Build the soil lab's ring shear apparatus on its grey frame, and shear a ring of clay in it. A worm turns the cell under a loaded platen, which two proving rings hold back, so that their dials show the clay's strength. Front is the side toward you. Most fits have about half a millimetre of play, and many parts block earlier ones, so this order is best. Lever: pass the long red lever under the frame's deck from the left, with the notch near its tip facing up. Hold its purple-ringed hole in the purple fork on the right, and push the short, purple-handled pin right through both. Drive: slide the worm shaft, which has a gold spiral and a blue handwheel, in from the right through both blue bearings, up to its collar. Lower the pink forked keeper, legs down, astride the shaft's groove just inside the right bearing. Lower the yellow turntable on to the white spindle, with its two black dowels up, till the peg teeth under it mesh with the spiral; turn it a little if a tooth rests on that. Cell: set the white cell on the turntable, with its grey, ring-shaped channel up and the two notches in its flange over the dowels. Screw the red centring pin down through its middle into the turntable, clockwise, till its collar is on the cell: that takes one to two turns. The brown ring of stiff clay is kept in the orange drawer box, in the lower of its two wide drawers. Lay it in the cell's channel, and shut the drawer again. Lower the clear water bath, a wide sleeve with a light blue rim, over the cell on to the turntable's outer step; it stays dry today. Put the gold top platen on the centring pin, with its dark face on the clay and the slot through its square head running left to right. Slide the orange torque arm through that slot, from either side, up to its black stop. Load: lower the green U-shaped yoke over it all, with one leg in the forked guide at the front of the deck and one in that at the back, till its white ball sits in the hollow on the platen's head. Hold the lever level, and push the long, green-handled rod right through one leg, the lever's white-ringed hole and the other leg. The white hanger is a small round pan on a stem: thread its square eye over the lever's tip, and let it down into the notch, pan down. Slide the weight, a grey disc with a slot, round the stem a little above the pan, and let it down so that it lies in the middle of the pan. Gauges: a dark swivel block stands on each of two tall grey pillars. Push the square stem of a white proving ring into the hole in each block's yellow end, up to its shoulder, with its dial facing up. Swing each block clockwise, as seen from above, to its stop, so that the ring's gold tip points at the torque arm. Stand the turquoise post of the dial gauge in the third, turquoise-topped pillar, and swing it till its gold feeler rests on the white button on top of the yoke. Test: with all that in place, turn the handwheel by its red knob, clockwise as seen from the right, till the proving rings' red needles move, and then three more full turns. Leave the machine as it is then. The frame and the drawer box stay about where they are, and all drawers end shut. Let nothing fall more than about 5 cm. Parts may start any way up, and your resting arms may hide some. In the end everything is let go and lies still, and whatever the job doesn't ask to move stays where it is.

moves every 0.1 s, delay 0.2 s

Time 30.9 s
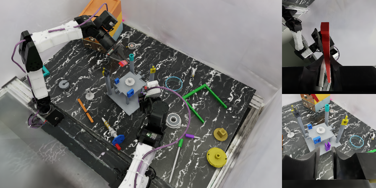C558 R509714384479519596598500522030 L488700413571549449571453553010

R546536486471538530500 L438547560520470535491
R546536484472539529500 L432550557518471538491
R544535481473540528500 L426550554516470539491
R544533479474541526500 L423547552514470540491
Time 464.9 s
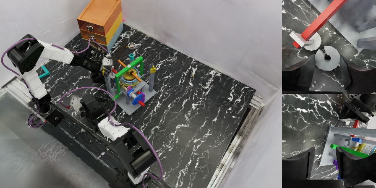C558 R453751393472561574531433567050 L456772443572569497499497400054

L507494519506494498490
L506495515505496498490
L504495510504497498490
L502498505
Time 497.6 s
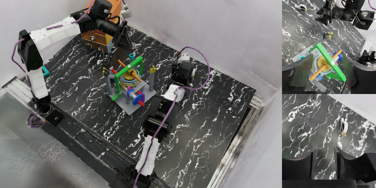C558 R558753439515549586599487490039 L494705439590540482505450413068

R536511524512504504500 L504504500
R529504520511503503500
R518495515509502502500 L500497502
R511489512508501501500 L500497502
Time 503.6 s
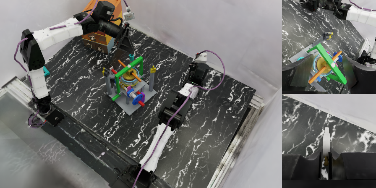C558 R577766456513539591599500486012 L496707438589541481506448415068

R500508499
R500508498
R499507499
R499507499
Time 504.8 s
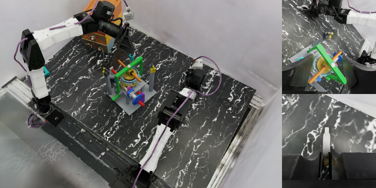C558 R572773447511544589599495490012 L496707438589541481506448415068

R451422461518475459490
R448433459517474457490
R446442457518475453490
R445444457519475451490
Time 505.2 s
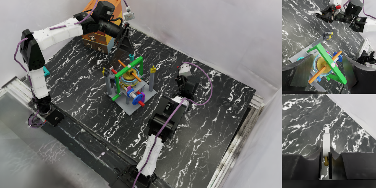C558 R559756431504534594594467508012 L496707438589541481506448415068

R447444461522476448490
R448443465524477446490
R453446474526479446490
R456451479526481447490
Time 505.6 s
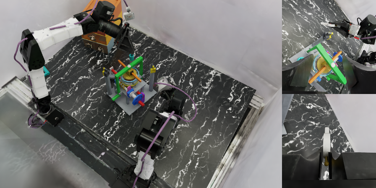C558 R542746415493522597569430521012 L496707438589541481506448415068

R464459487524484453490
R469465491522487458490
R477471498518491467490
R481477503515493474490
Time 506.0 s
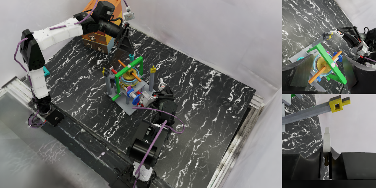C558 R529736408482508598527405513012 L496707438589541481506448415068

R487484508510496484490
R491492512505498491490
R495498512502499496490
R498498512
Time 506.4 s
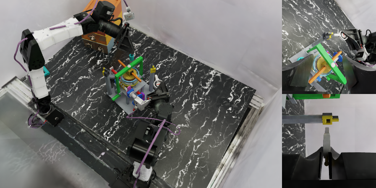C558 R524730408476500597503400500012 L496707438589541481506448415068

R501495512
R502493513
R502492512
R503493510
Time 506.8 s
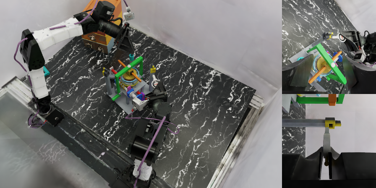C558 R522731409474501596501400501012 L496707438589541481506448415068

R504494508
R504494508
R504494508
R504494508
R504495507
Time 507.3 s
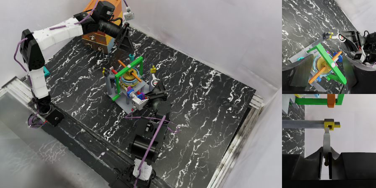C558 R522731410473500596500400500012 L496707438589541481506448415068

R503498504
R501501501
R500502500
R499502500
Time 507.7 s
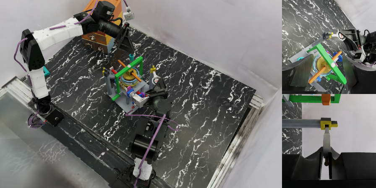C558 R523729412475498597500400498012 L496707438589541481506448415068

R499502500
R499502500
R500502500
R500502500
R500502500
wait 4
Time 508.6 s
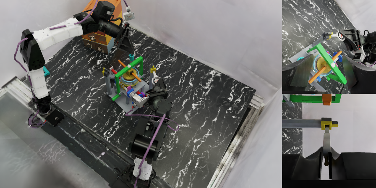C558 R522729412475499597500400499012 L496707438589541481506448415068

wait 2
R499500501
R498500502
R498499503499500500490
R498498504
R499498504
R500497503
R500497503
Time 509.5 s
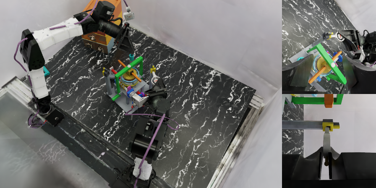C558 R522730413474500597500400500012 L496707438589541481506448415068

R500497504
R500498504
R500499504
R500500504
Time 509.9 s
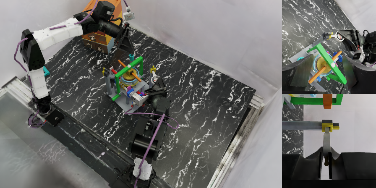C558 R522730414474500597500400500012 L496707438589541481506448415068

R499499504
R499499504
R499500504
R499500504
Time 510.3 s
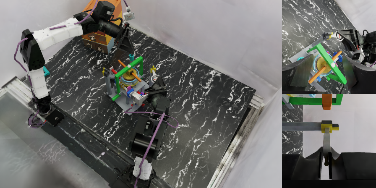C558 R521729415475500597500400500012 L496707438589541481506448415068

R499500503
R499500502
hold
hold
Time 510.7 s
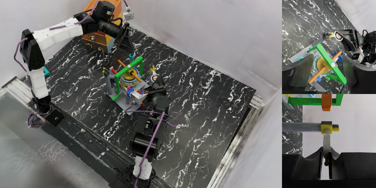C558 R521729416475500597500400500012 L496707438589541481506448415068

R499500503
R499499504
R498500505
R498500505
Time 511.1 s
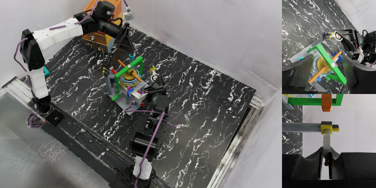C558 R521729416475500597500400500012 L496707438589541481506448415068

R498500505
R498500506500500499490
R498500505
R498500505
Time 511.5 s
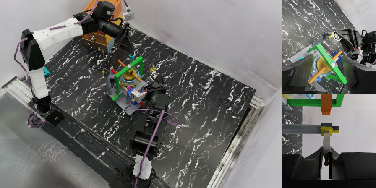C558 R521729418475500597500400500012 L496707438589541481506448415068

R499500504
R498500505
R498500505
R499500504
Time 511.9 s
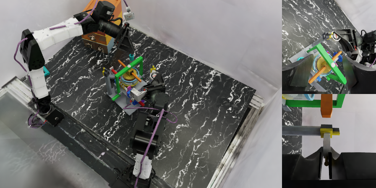C558 R520729420475500597499400500012 L496707438589541481506448415068

R499500503
R499500503
R499500503
R499500503
R499500503
R499500503
R499500502
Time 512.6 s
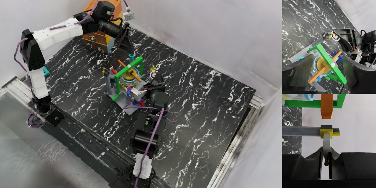C558 R520729420475500597499400500012 L496707438589541481506448415068

hold
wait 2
R499500500500500500516
R499500500500500500516
R499500500500500500515
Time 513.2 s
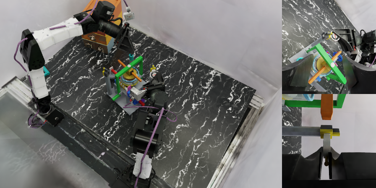C558 R520729421475500597499400500012 L496707438589541481506448415068

R501501498
R504502496
R504502496
R503502497
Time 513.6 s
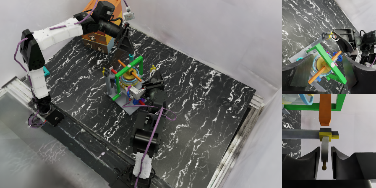C558 R519729422474500597499400500026 L496707438589541481506448415068

R502502490
R502503484
R502503480
R503496480
R504493482
R503493484
R501493485
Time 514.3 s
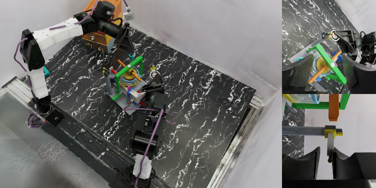C558 R519731418475502597499400502026 L496707438589541481506448415068

R500493485
R499493485
R499493488
R499493491502498500500
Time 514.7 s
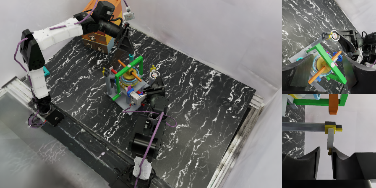C558 R520731415477502597499400502026 L496707438589541481506448415068

R498493493502498500500
R498493494502498500500
R498493494
R498494494
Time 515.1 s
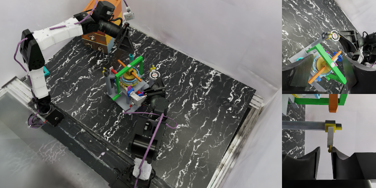C558 R521731414477502597499400502026 L496707438589541481506448415068

R498495495
R499496497
R499498499
hold
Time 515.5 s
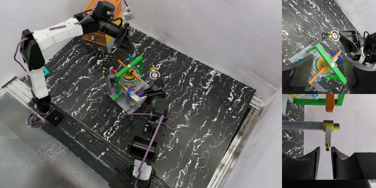C558 R520730412475501597499400501026 L496707438589541481506448415068

hold
hold
hold
hold
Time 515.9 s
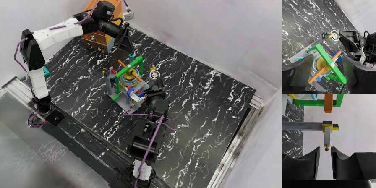C558 R520730412475501597499400500026 L496707438589541481506448415068

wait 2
R503502493 L502506511502497501500
R505503486 L505512521503494501500
R508502483497502502500 L507522541508489503500
R508498486496504503500 L510532557512485504500
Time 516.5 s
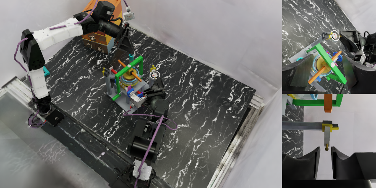C558 R521730411475501597499400501026 L496707438589541481506448415068

R508497491494504506500 L509544574516480505500
R508504495491505508500 L507550584519477506500
R512513497484508514491 L503553585520477506500
R515515498480511518491 L500557582520477506500
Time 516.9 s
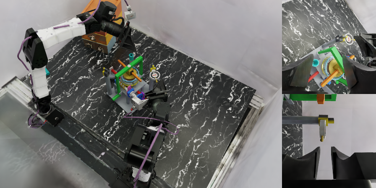C558 R523727407478500597501400500026 L497714450589546495518457412068

R517507502476514525485 L497563580517477506500
R518497507474517530491 L495567578515476506500
R516492512470520536490 L493567576513476506500
R513494512466522539500 L491567573512476505500
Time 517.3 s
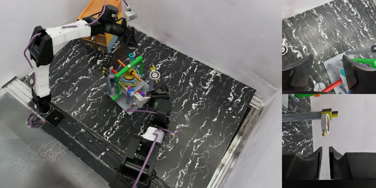C558 R526727406484511598517402513013 L497728470585550520537472411068

R509502512466523537493 L487565569513478505500
R506510510466523533500 L482564567513479505500
R504527512467521527500 L479556560513482506500
R503537513468518523500 L478548555513484506500
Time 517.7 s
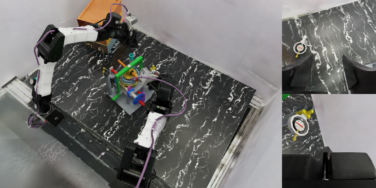C558 R531714412496526597549416524000 L495747487575552540555483418068

R499539511473514516500 L479536544512488505500
R496534511478511511500 L481529536511491505500
R491530506485507506500 L486521525508493504500
R489527504491504504500 L490517517506495503500
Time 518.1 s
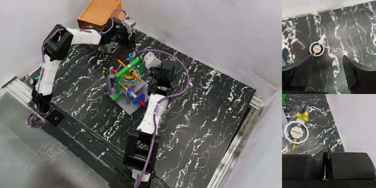C558 R533719418503548587569435533000 L490759500567552553565494424068

R487520502494503502500 L492515511503496502500
R486516502496502501500 L494514509502497501500
R484515500497501500500 L494515507501497501500
R483513497497500500500 L493516507501497501500
